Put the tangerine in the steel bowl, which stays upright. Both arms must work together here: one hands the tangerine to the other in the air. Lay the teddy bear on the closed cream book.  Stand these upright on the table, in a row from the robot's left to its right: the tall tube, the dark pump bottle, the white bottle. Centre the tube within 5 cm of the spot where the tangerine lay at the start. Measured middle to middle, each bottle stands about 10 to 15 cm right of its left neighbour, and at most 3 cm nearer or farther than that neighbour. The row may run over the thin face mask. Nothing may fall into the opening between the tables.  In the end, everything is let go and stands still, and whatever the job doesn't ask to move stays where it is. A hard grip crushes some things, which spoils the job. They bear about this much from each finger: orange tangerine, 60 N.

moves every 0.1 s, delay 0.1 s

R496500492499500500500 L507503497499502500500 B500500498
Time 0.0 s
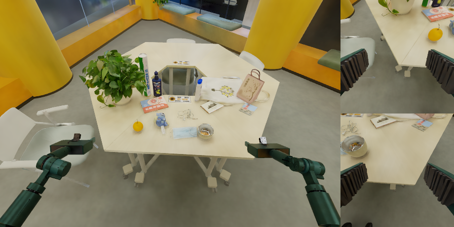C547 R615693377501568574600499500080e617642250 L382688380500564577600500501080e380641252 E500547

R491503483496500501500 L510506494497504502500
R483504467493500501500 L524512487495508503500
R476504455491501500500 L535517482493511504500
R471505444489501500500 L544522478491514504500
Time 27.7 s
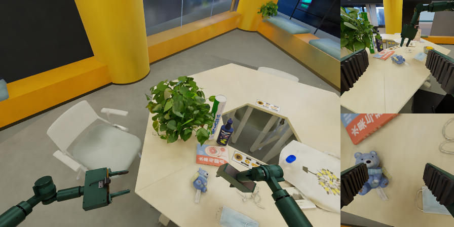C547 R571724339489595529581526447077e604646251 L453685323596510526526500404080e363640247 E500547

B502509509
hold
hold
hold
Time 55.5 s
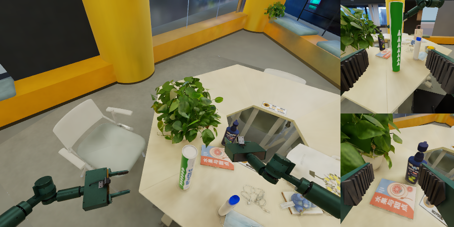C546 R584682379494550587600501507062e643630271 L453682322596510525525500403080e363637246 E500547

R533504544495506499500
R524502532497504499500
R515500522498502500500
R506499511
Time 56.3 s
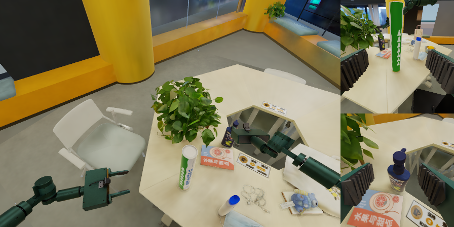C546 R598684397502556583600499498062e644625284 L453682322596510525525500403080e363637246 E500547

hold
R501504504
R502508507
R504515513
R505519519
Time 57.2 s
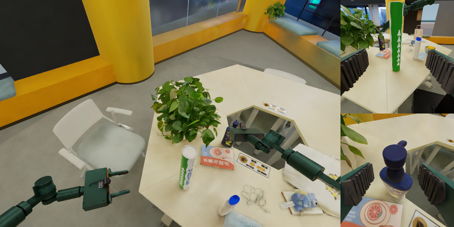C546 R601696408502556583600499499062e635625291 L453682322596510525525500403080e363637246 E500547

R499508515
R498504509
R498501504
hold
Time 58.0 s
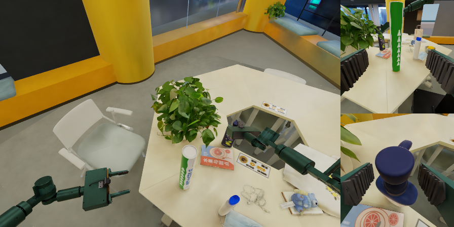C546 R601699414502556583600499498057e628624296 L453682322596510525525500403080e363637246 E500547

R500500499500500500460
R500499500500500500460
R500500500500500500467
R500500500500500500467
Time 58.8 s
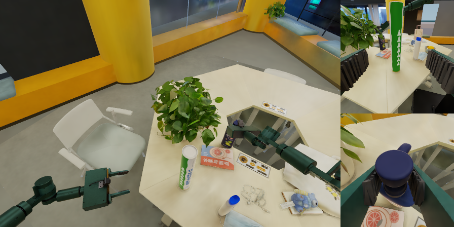C546 R600696413502557582600499498035e631623296 L453682322596510525525500403080e363637246 E500547

R501468504
R501477503
R500489502
R500496501
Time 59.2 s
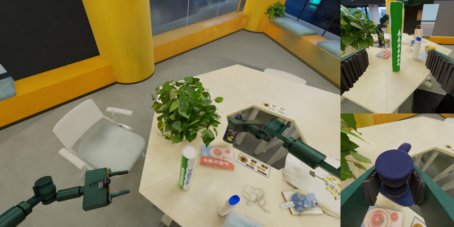C546 R600685414502557582600499498035e637620297 L453682322596510525525500403080e363637246 E500547

hold
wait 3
R496500493
R491500486500498500490
R482501471500496500490
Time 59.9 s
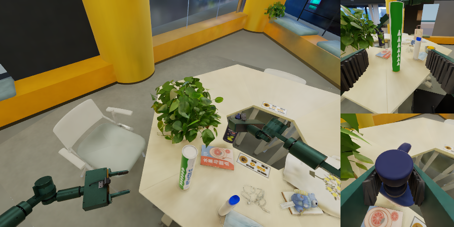C546 R600684414502556583600498499035e638620297 L453682322596510525525500403080e363637246 E500547

R476501459500495500490
R471503449499495500490
R467503444499494500490
R467503443500493500490e501518463
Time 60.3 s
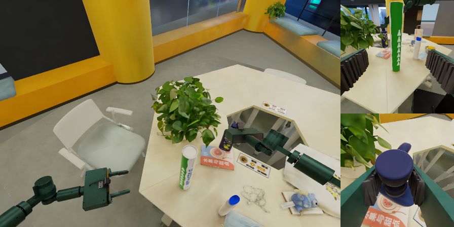C546 R588684395496557582600499506035e641625286 L453682322596510525525500403080e363637246 E500547

R467503443500493500490e498518461
R467503443499494500490
R467503444500494500490
R466502443500494500490
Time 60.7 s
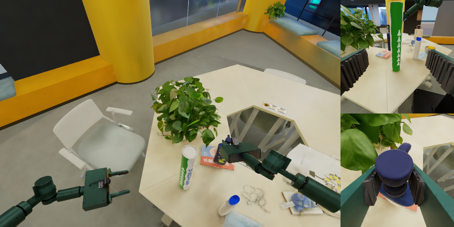C546 R574685372488557582599498516035e641631271 L453682322596510525525500403080e363637246 E500547

R466502442499493500490
R466502443499493501490
R466502444500494500490e485511455
R467504445500494500490e482509453
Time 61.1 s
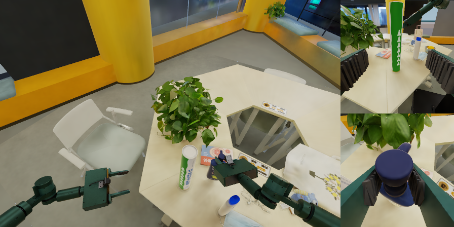C546 R559685348480557580597499526035e638635257 L453682322596510525525500403080e363637246 E500547

R468505446500494501490
R475512457500495501490
R481519468499497500490
R490523483
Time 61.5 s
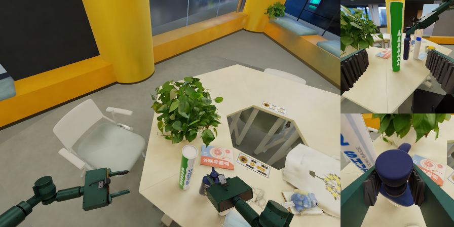C546 R548688330473556578595500533035e632638241 L453682322596510525525500403080e363637246 E500547

R495525493
R498520498
R500514500
R500507500
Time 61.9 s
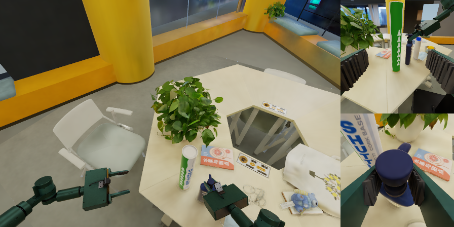C546 R545698326473557577594499534035e628638237 L453682322596510525525500403080e363637246 E500547

R500504500
R500503500
hold
hold
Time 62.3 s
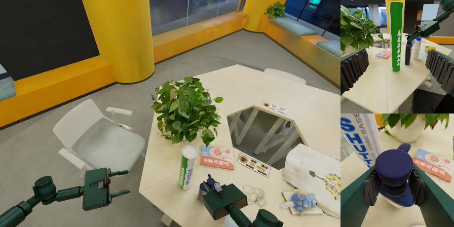C546 R545699326472556578594499534035e627638236 L453682322596510525525500403080e363637246 E500547

hold
R500501498500499500533
R500501498500499501533
R501498496500500501528
R502495495500500500516
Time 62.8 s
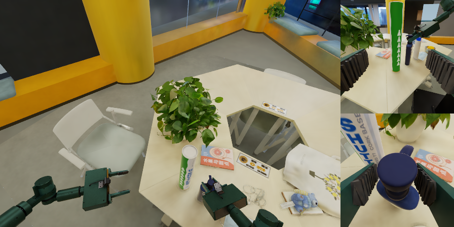C546 R545699326471556578594500535055e627638236 L453682322596510525525500403080e363637246 E500547

R504488489500499500505
R506482485
R509477477
R511471472
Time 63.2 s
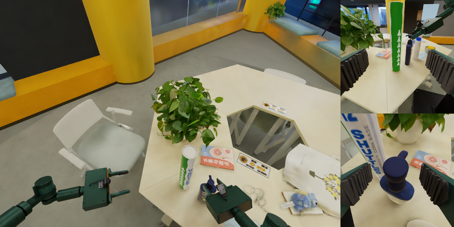C546 R547693321471555578594500535066e631637233 L453682322596510525525500403080e363637246 E500547

R511471471
R511472473
R508479480
R505487487
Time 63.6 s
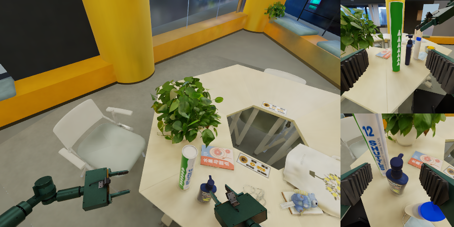C546 R551681310471556578594500535066e637633225 L453682322596510525525500403080e363637246 E500547

R502494494
R500498498
hold
hold
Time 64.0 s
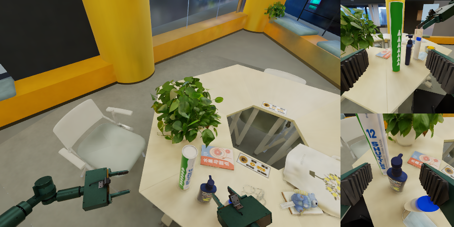C546 R552679308471556578594500535066e639631223 L453682322596510525525500403080e363637246 E500547

hold
hold
hold
hold
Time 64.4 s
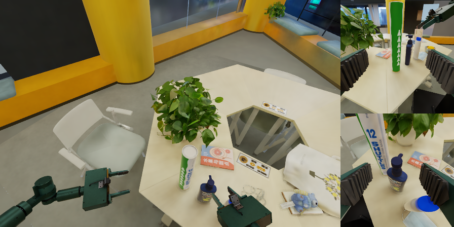C546 R552678308471556578594500535066e639631223 L453682322596510525525500403080e363637246 E500547

hold
hold
hold
hold
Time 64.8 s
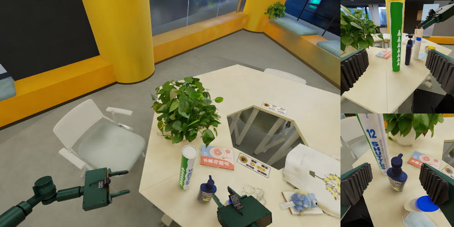C546 R552678308471556578594500535066e639631223 L453682322596510525525500403080e363637246 E500547

hold
hold
hold
hold
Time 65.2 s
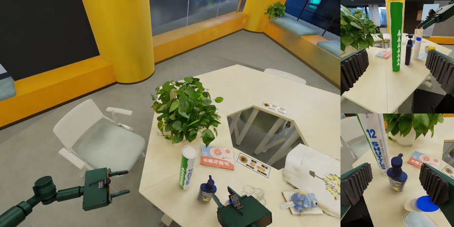C546 R552678308471556578594500535066e639631223 L453682322596510525525500403080e363637246 E500547

done
